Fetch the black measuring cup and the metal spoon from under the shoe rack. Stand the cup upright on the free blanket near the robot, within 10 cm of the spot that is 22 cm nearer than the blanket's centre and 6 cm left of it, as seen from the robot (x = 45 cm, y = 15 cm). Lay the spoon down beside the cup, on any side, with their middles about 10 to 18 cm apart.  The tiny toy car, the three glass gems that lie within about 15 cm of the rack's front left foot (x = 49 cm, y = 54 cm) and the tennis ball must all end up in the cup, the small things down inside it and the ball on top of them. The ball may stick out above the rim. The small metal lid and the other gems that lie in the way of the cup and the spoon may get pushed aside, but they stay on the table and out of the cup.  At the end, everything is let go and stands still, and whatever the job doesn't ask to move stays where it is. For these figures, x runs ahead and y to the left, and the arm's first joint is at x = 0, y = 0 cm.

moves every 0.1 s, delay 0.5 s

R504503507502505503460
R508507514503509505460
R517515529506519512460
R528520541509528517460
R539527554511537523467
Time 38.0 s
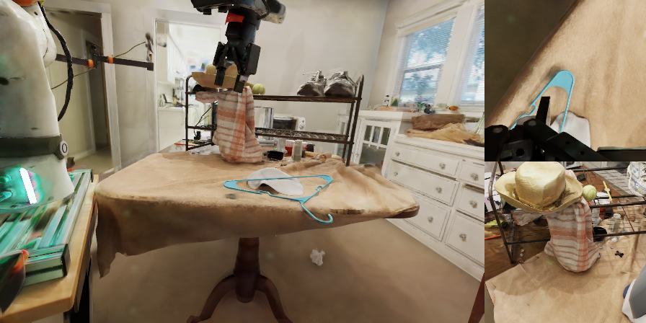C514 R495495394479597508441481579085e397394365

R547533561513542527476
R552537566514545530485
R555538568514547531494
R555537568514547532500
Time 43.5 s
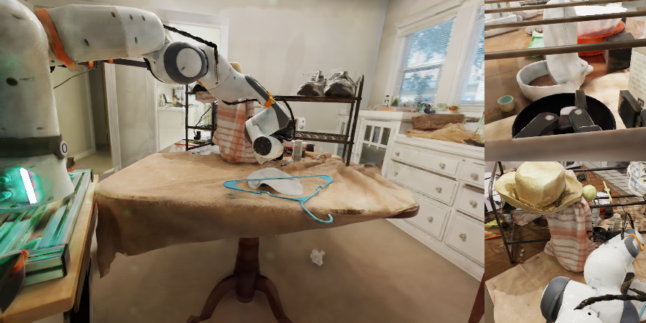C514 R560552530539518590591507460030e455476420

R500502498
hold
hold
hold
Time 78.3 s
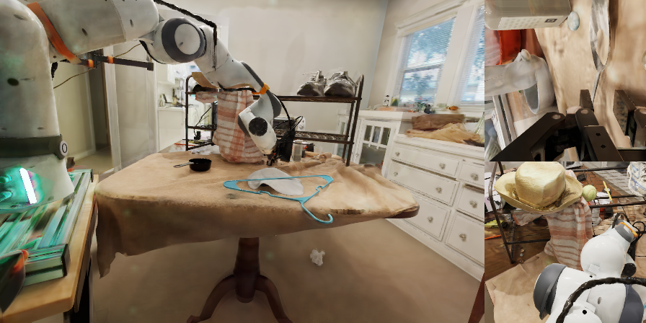C514 R551561519536549579479587456022e453461420

R500502501
R500502501
hold
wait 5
R500502504501500500500
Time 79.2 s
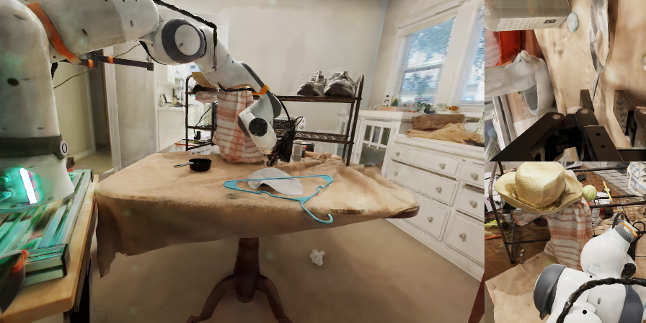C514 R552561519537549579479587456022e453462420

R501504508502500499500
R502505511
R503506513503500499500
R504505514
R505505513
R506506513
R506507512
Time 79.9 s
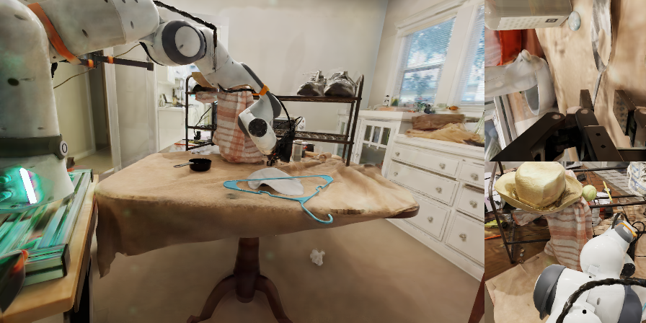C514 R552562521537548579479588457022e453463421

R504508509
R502508505
R501508502
R500500500500500500500
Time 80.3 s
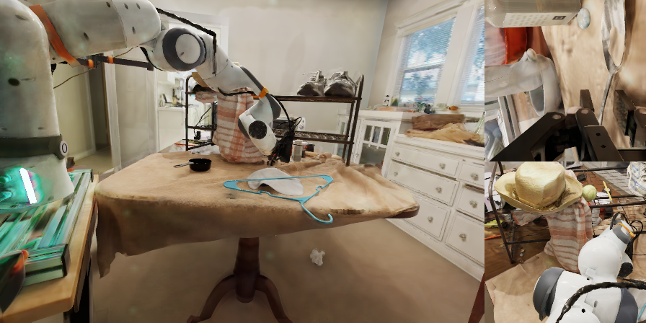C514 R553561524538546581480589459022e453467422

hold
hold
hold
R498500494499500500500
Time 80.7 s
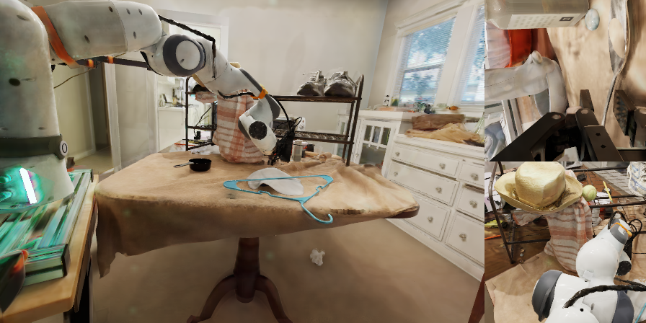C514 R554561526538545581480589459022e452470423

R496500488498500499500
R496500482497500499500
R495500476496500499500
R500500472495499500500
R503500470494499500500
R510500471494499500500
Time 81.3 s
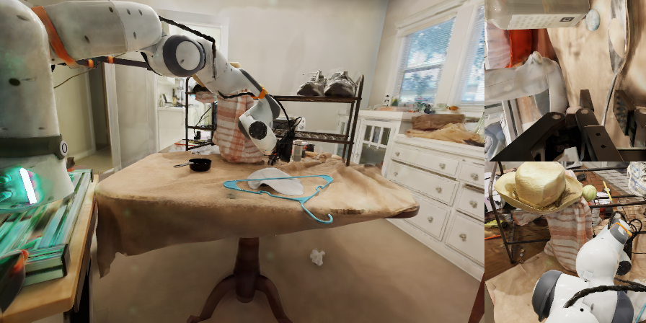C514 R554561526539545580481589459022e452470423

R515500474493498500500
R519499476493498500500
R522499478493499500500
R523499482494499500500
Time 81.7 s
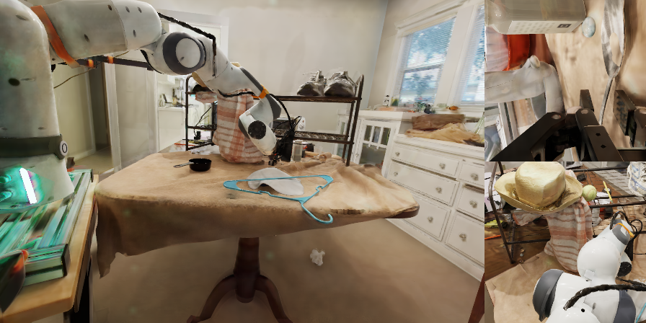C514 R555561522541546579483589457022e453468422

R522500485495499500500
R516502491497500501500
R509504496
R504504499
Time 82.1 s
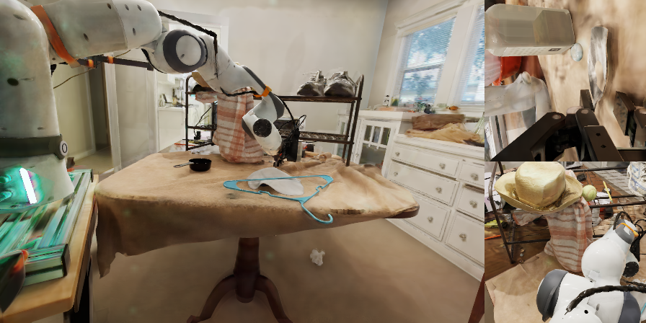C514 R561561516541550576485586452022e454468420

R502504500
R501503500
hold
hold
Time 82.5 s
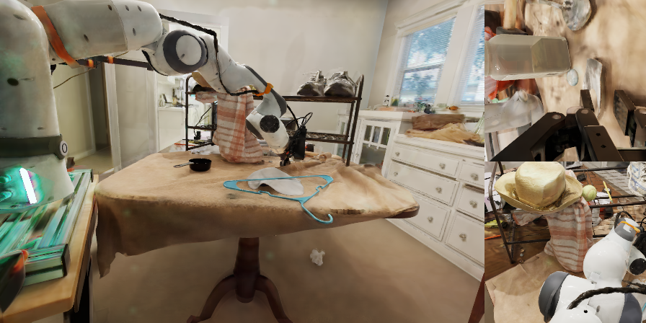C514 R566561513542552575486585449022e455469420

hold
hold
hold
hold
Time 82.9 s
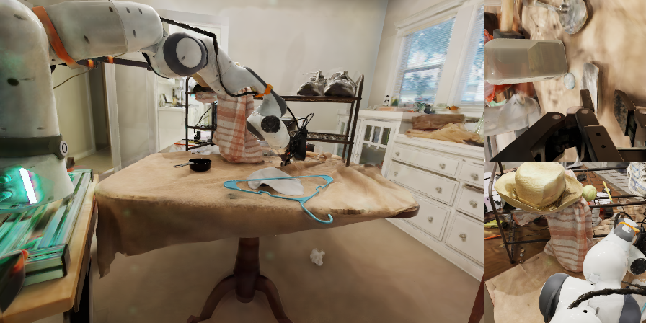C514 R567561512541553574485584448022e455471420

hold
R501501503
R503502506
R504503509
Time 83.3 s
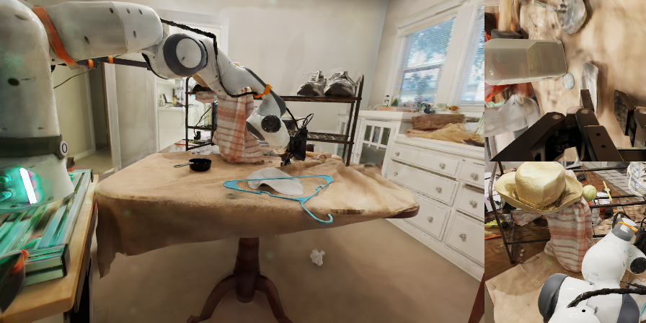C514 R567562513541553574485584448022e454471420

R505504511500499500500
R505503512
R506503512
R506503512
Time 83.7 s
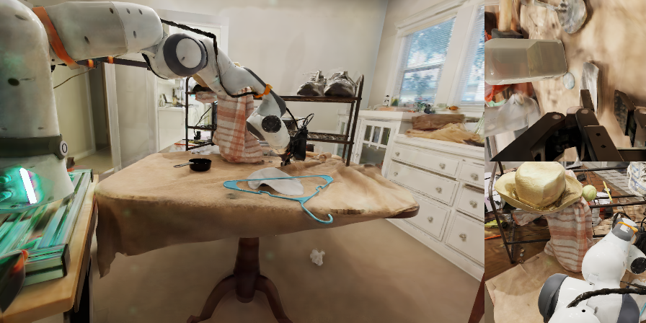C514 R567562513541553574485584448022e454472420

R506503511
R505503508
R504503505
R503503502
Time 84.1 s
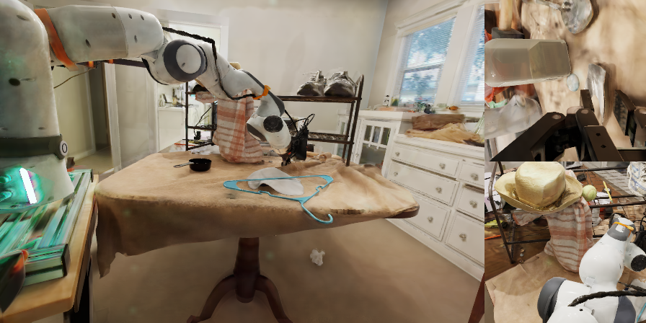C514 R568562516540554574485584447022e454476421

R502503500
R502503499
R501503498
R501503498
